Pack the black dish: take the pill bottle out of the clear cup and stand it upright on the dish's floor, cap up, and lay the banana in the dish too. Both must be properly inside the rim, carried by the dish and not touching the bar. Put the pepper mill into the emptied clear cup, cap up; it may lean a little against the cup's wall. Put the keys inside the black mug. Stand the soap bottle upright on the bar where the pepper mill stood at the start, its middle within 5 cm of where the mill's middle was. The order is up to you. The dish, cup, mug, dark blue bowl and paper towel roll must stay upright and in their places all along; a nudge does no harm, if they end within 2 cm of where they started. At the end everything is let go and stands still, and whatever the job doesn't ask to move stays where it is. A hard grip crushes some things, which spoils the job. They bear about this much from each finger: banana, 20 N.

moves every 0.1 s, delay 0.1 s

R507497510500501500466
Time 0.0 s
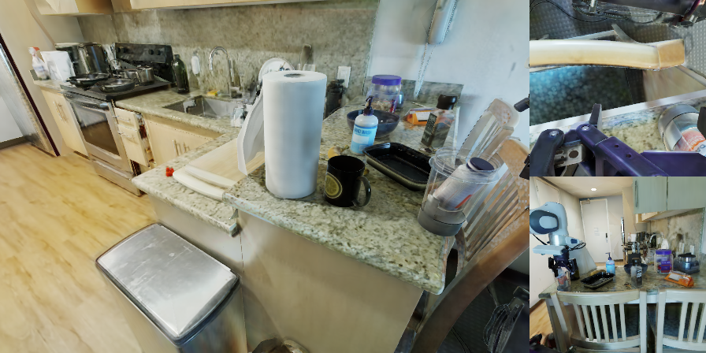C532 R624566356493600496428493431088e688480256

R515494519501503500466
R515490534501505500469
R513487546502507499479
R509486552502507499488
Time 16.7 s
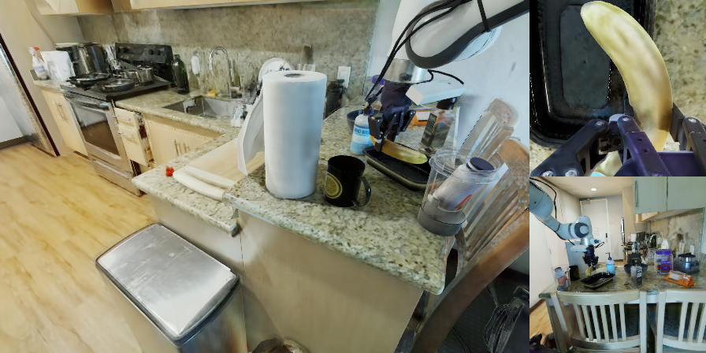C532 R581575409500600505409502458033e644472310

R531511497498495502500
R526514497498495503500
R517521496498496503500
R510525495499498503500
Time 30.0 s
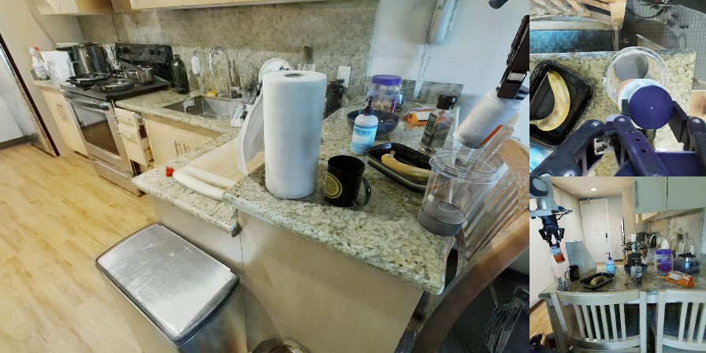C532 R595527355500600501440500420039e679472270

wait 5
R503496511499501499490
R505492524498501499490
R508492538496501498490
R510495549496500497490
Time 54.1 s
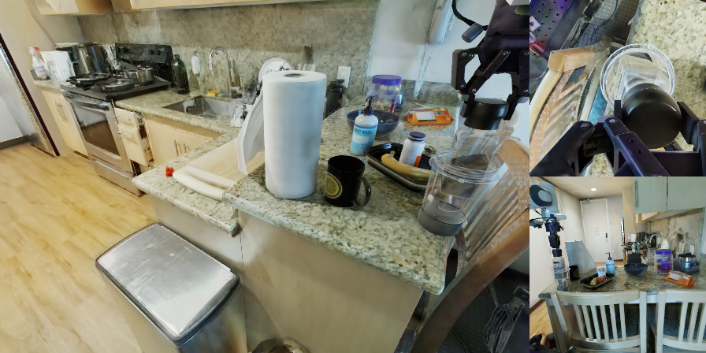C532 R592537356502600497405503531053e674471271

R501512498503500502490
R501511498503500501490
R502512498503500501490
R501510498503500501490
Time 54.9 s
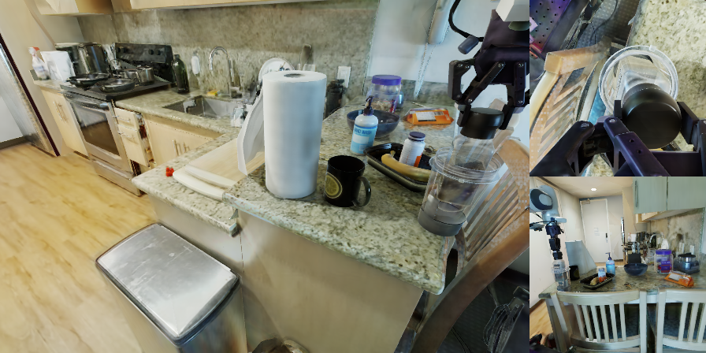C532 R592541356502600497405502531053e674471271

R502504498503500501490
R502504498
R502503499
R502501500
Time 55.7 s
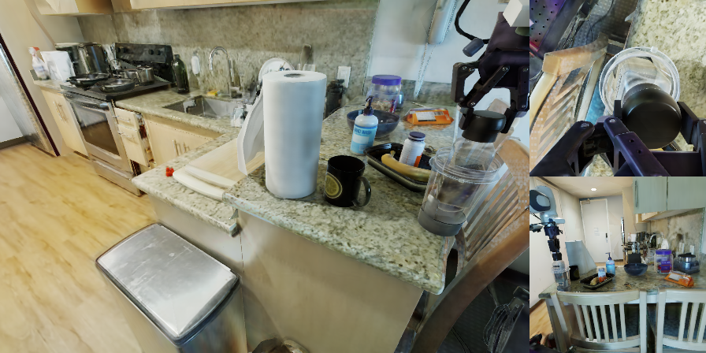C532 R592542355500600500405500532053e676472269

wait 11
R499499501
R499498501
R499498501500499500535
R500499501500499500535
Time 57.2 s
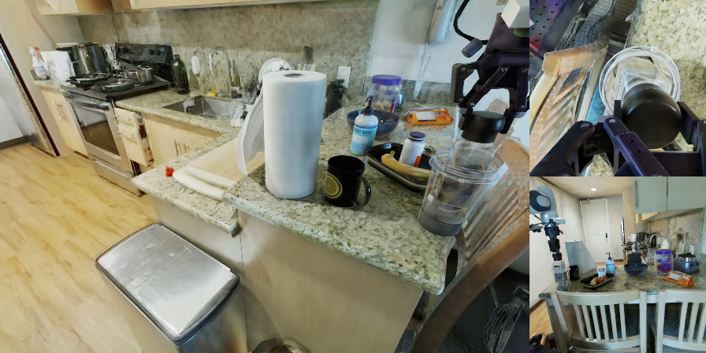C532 R592542355501600500405501532053e675472269

R500500500500499500535
R501501500500499500527
R502503499500499500519
R502503499500500500511
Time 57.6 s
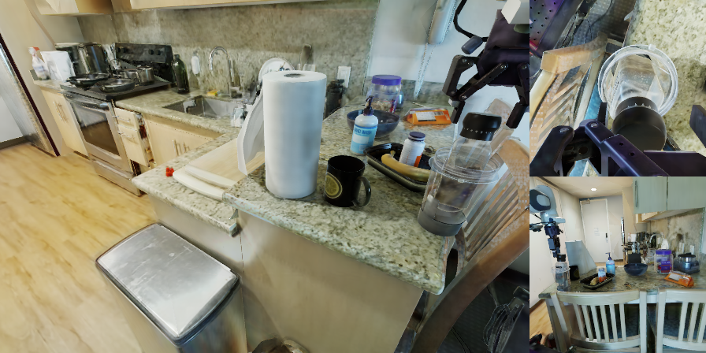C532 R592541356500600500405500531082e675472269

R502503499
R502503499
R502503499
R501502499
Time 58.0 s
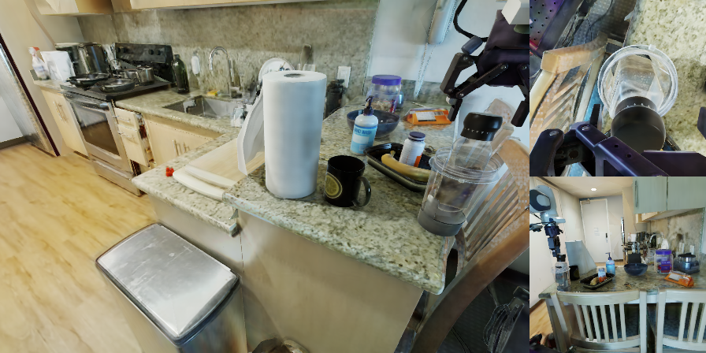C532 R592541356500600500405500531088e675472269

hold
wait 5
R501488500
R501476500
R505472505499507502500
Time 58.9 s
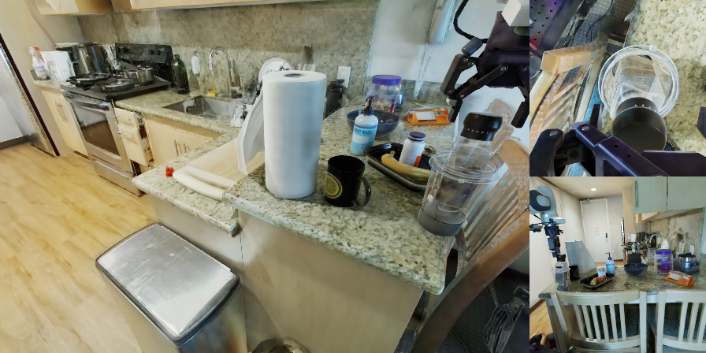C532 R592540356500600501405499531088e676472268

R510471510497514503500
R519478519495520504500
R524484526493522505500
R519489522493519505500
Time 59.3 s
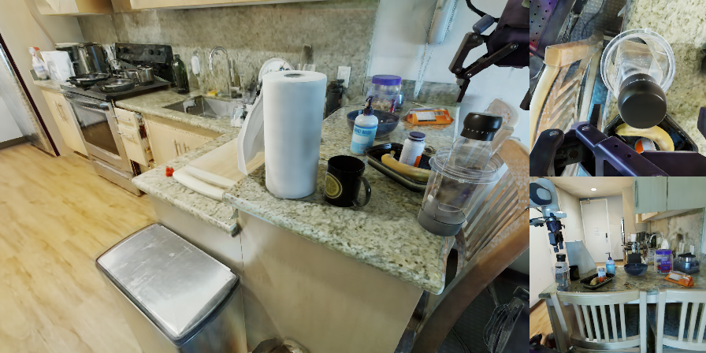C532 R596534361496600502409496542088e676472268

R519494524493518505500
R518498526493518505500
R518501528493518505500
R518505532494518505460
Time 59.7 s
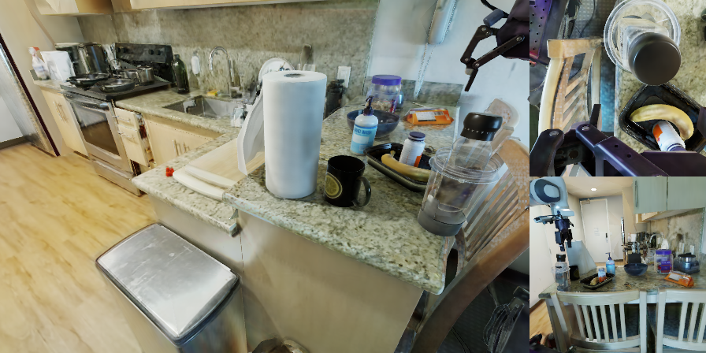C532 R605533369492600499418493557088e675472268

R518508535494519506460
R517510537495519506460
R517513537495519506463
R517516537495519506472
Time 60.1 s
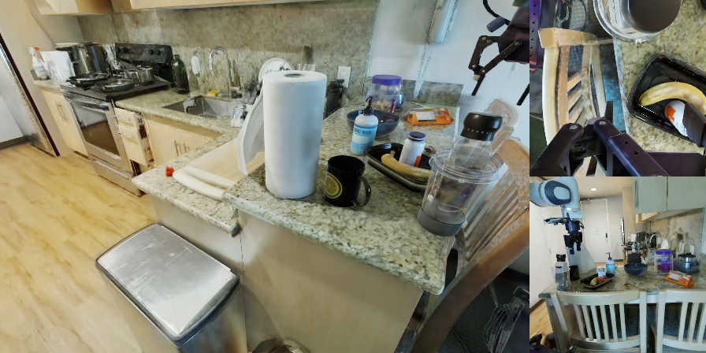C532 R613537379487599498429492570062e673471271

R516518537494519506481
R509513527495514505490
R508515527495514505500
R509517529496515505500
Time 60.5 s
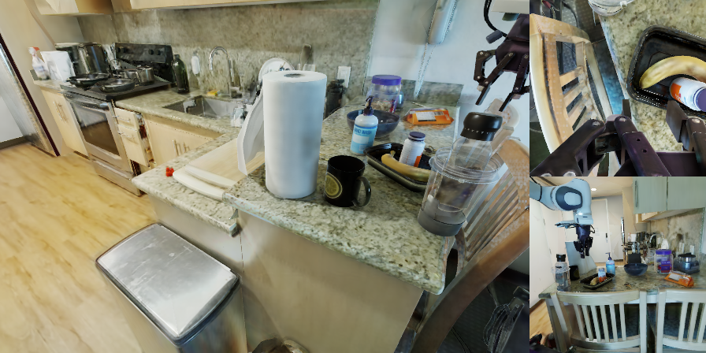C532 R621543389481598498442491581038e670469276

R513520533496517505500
R509516526496514504500
R509519527495514505500
R509520529495515505500
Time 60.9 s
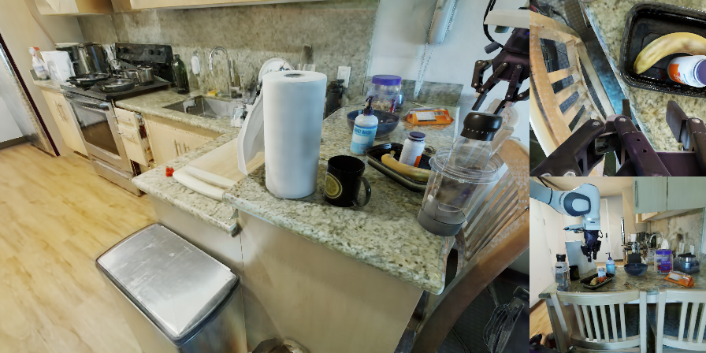C532 R626548396478597498452490587038e669468281

R513523533496517506500
R509518527496514504500
R510519529496514504500
R510519532496516505500
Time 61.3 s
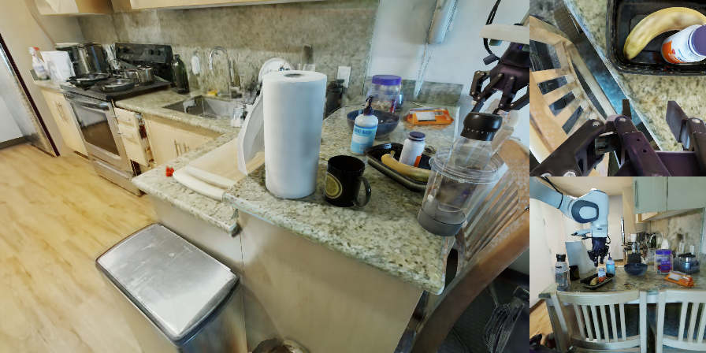C532 R631555403474596500464491593038e667468286

R513522537496517506500
R510517530496514504500
R511518532495514504500
R512517535495515505500
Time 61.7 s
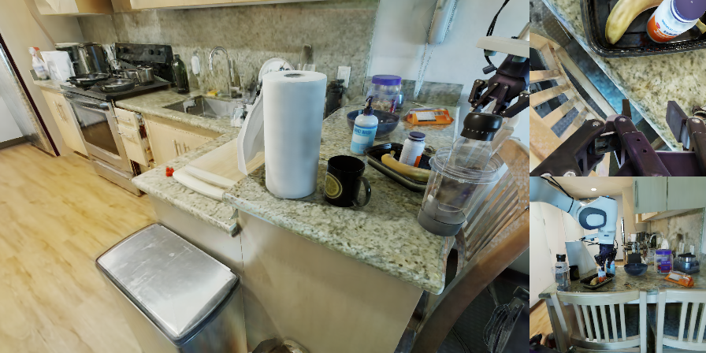C532 R636561410470595501477491597038e665468293

R515519540496517505500
R511515533496513504500
R512516534496514504500
R513517537496515504500
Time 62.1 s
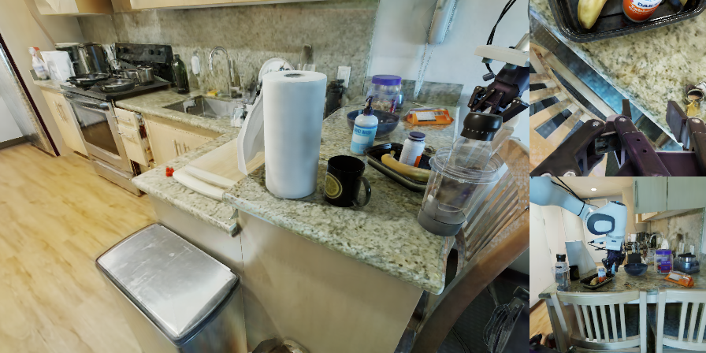C532 R642566419466594503490493599038e662469301

R517519541496516505500
R512515534496513504500
R512515534496512504500
R509514532497512504500
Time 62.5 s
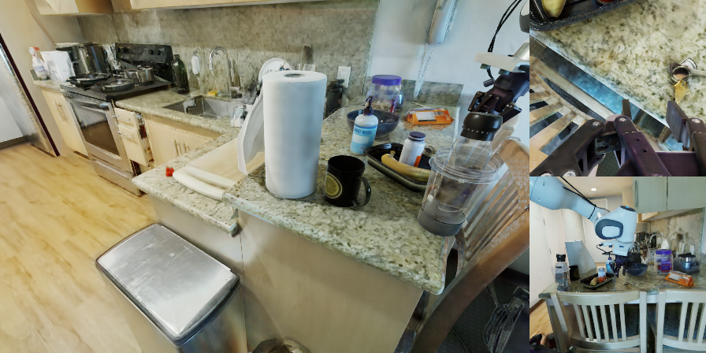C532 R648572427463593506505495600038e660471311

R509513531497511504500
R508512529497511503500
R506510526497509503500
R503508523497508503500
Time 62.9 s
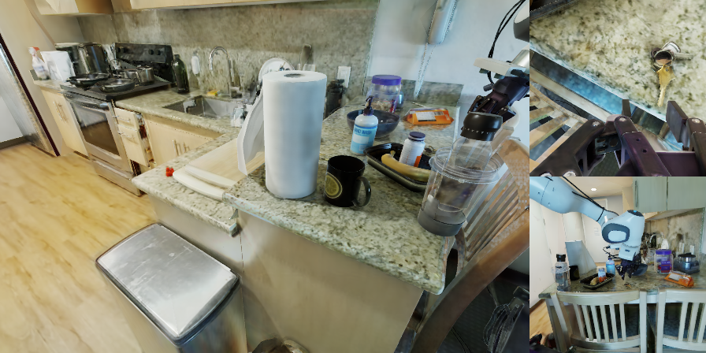C532 R652575433461592508513497599038e659472316

R501507519497507502500
R500506517498506502500
R499505515498506502500
R499505515498506503500
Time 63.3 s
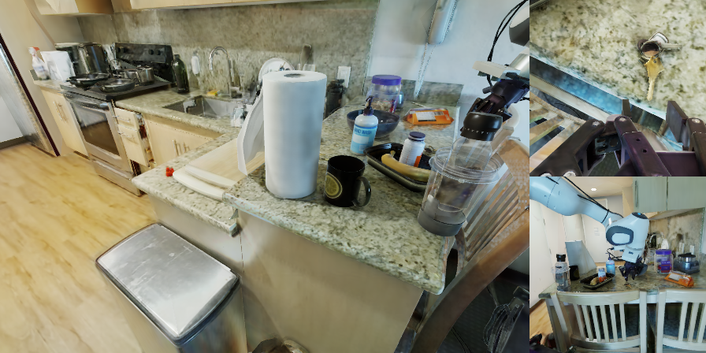C532 R654577437461592509518498598038e658474321

R499505515498506503500
R499505514498505502500
R497503512498504502500
R495502510498504502500
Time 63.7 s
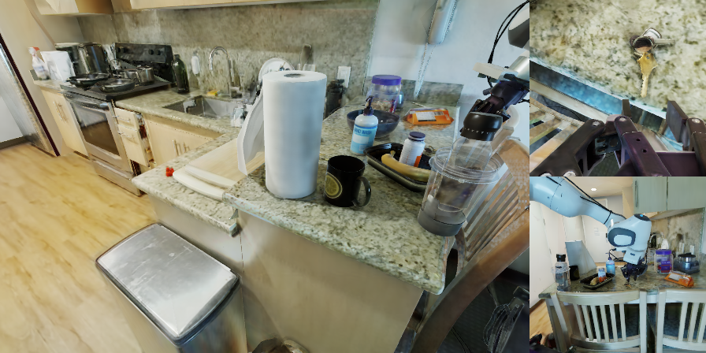C532 R655579438460591510520498598038e658475322

R494500509498503502500
R494500508498503502500
R494500507498503502500
R495500505
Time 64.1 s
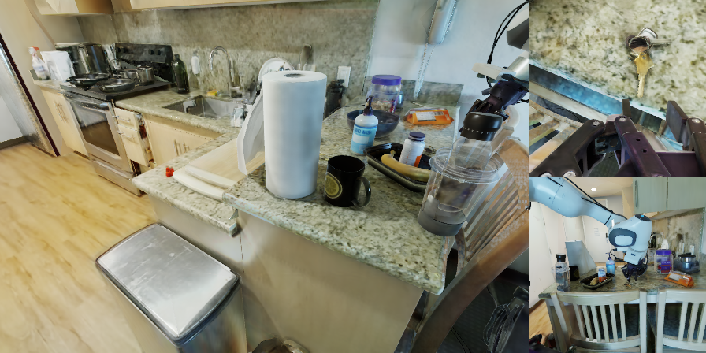C532 R655579440460591510522499598038e657475324

R495500503
R496500501
R497499499
R498499499
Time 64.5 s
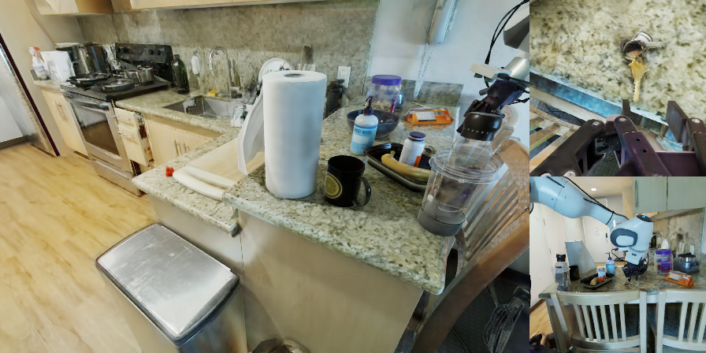C532 R654579441459591509524501597038e657476325

R499499498
hold
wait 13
R498502499501500501500
R497505499501499503500
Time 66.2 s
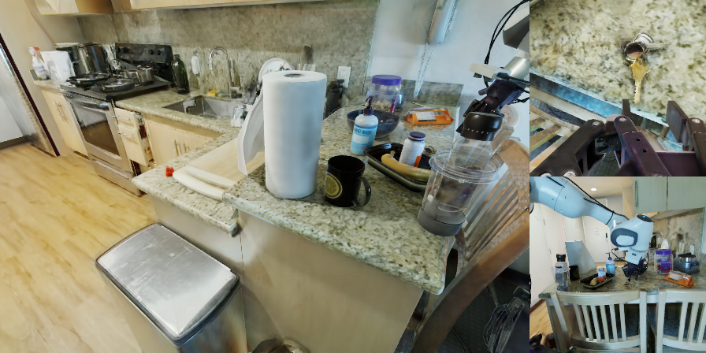C532 R654579441459591509524501597038e657476325

R496506500502499504500
R496508501503499505500
R497509502503498505500
R498509503503498505500
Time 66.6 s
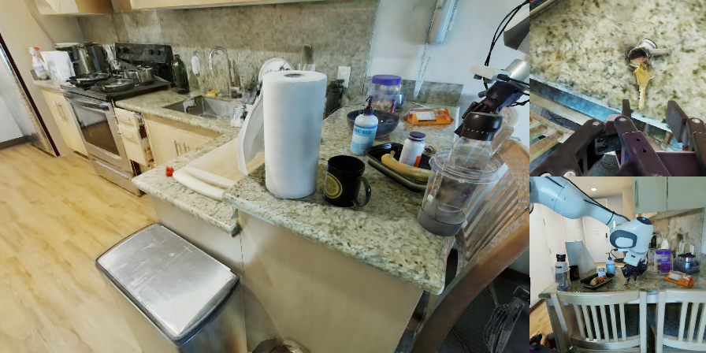C532 R652580440455589510524502597038e657476325

R499511505503498505500
R499512505503498505500
R499513506503498504500
R499513506503498505500
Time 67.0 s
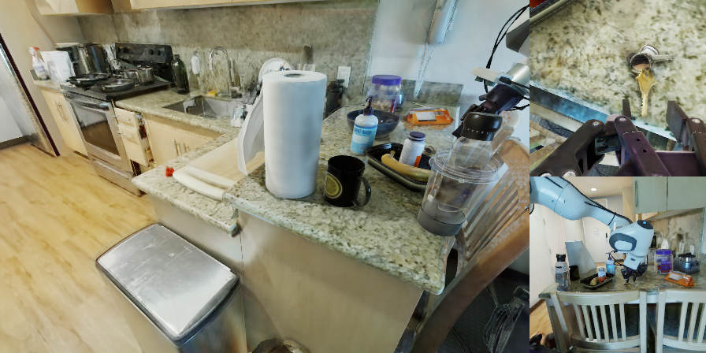C532 R651581440451586511524501597038e657476326

R498513506503498505500
R498513506503498505500
R498513505502498505500
R497514505502498505500
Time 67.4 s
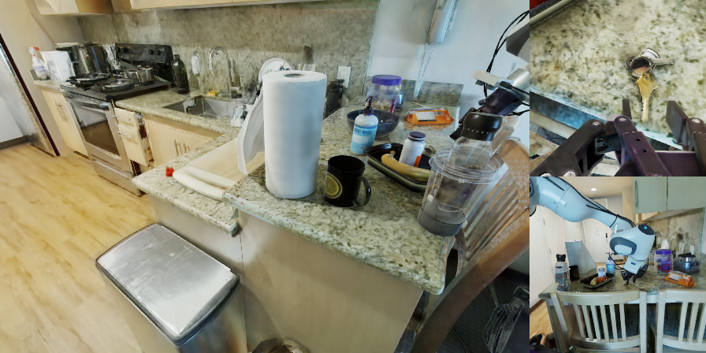C532 R650584440446583513524501597038e657477327

R497513505502498505500
R497513505503498505500
R497513505503498505500
R498513505503498505500
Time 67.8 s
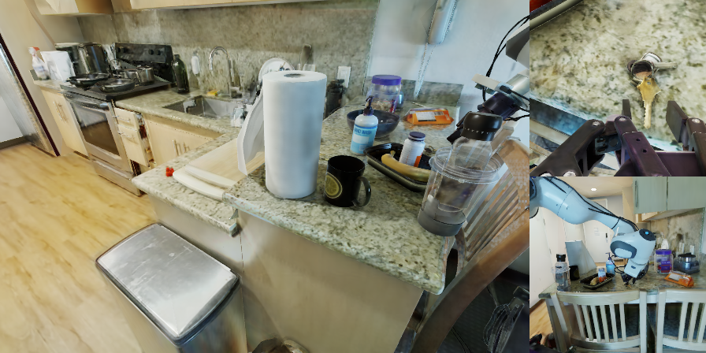C532 R648586440442581514524501597038e657478329

R498513505502498504500
R499514505502498504500
R499514505502498503500
R499514506502498502500
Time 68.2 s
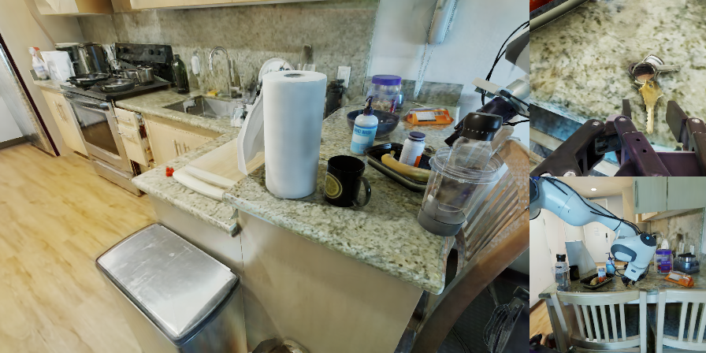C532 R647588441439578514524501597038e657479330

R498514506
R499513506
R499513506
R500513506
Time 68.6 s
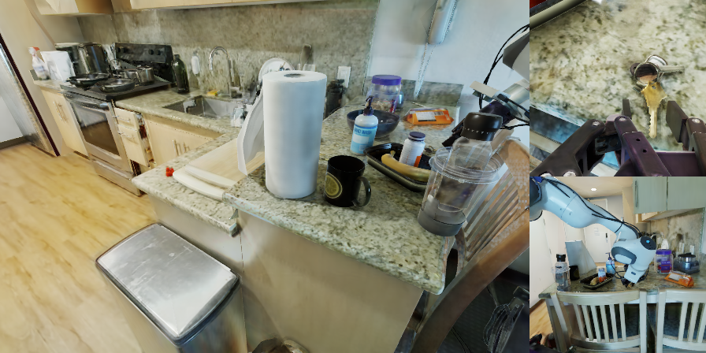C532 R645591440438577514524502597038e657480332

R500513507
R500514507
R500514507
R500515508
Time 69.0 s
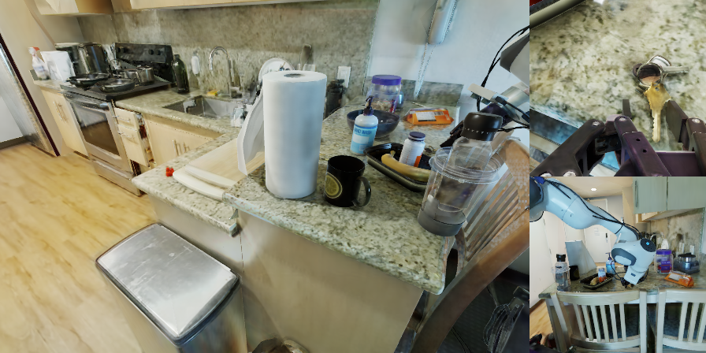C532 R644592440437577513523502597038e657480333

R502513508
R503511508
R504509508
R504509508
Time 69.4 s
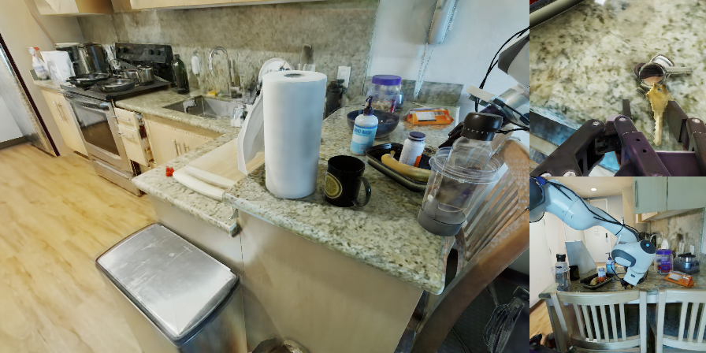C532 R644593441437576513523502597038e656481333

R504509507
R503509506
R503509505
R503509504
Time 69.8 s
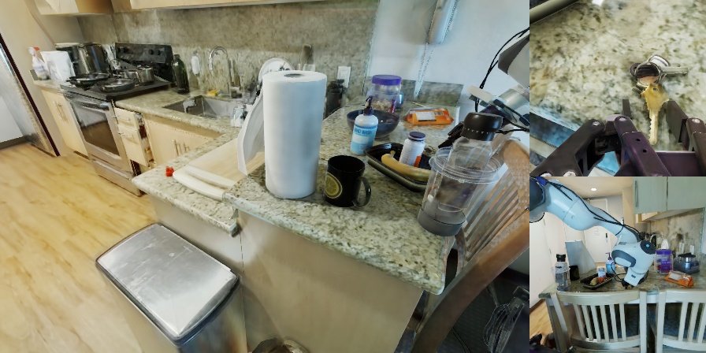C532 R644593441437576514523500597038e657481333

R503509503
R500500500500500500500
R500500500
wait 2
R503499501
R507499501499500499500
R506499501
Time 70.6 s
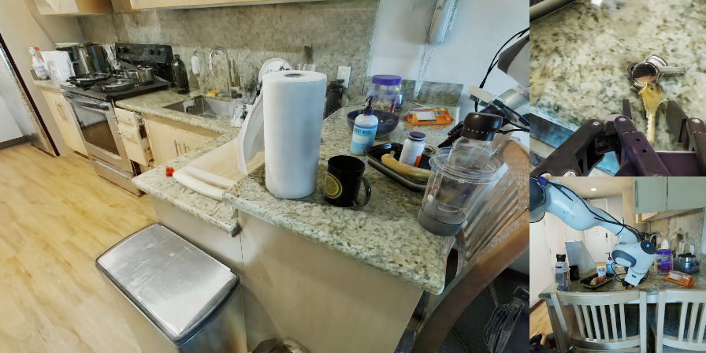C532 R644593442437576515523500597038e657481334

R505499501
R504499500499500499462
R503499500499500499462
R503499499499499499465
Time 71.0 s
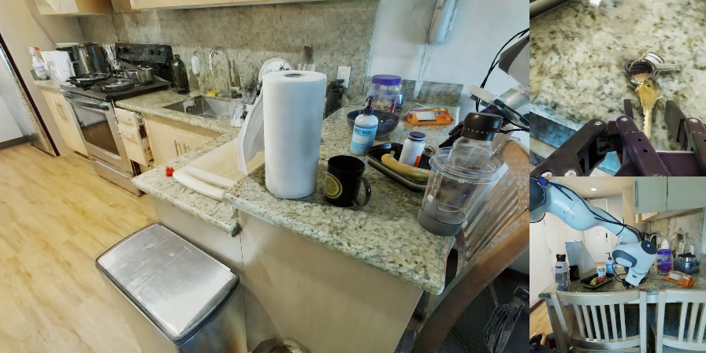C532 R645593443437576515523499597031e657481334

R502499498498499499474
R501500498498499499483
R501500497498499499491
R501500497498499499491
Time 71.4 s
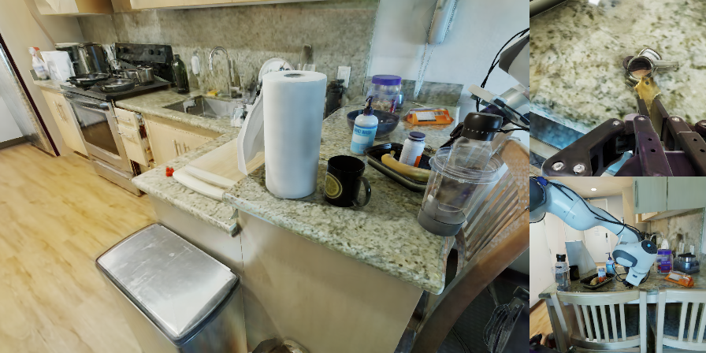C532 R646593443437576516523499597010e657481334

R501500497498500499491
R500500497
R500500498
R499500498
